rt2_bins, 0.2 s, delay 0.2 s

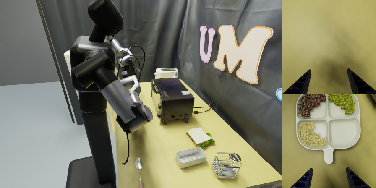R 213 -1 107, 26 36 -90, 81 -58 0, 54. L 288 345 117, 28 20 -94, 57 -82 0, 59. Camera 14 -826 728, 24 83 -50, 96 -28 -1

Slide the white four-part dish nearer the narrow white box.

0 129 131 107 114 139 128 119 128 128 128 128 128 128 107
